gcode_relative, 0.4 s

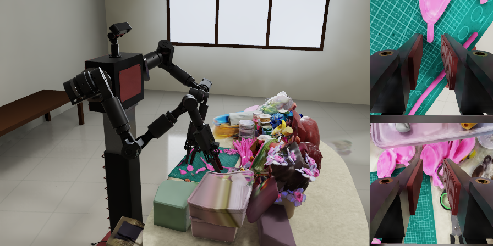R 565 -187 100, 40 7 -91, -11 -99 -13, 23. L 353 -5 22, -18 -23 -96, -78 -55 28, 20. Camera 939 -1677 888, -32 88 -34, 94 34 0

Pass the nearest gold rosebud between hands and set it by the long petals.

T1 G91 G1 X5.7 Y-11.3 Z9.5 A0.1 B8.8 C-13.5 S24.3
T2 G91 G1 X0.5 Y-0.4 Z4.8 A0.0 B-0.1 C-0.2 S22.2
